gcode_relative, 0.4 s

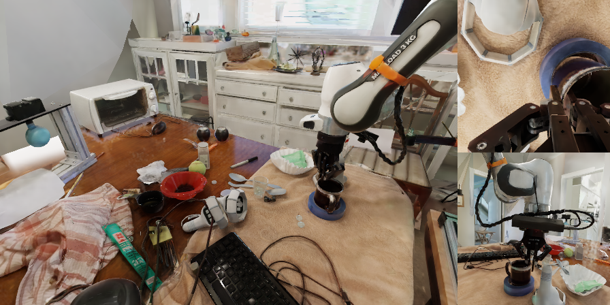R 423 -108 77, -5 5 -100, -71 71 7, 6. Camera 362 531 528, 46 -72 -51, -85 -53 -1

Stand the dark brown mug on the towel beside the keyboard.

G91 G1 X8.6 Y12.8 Z54.8 A0.0 B0.0 C0.2 S0.1
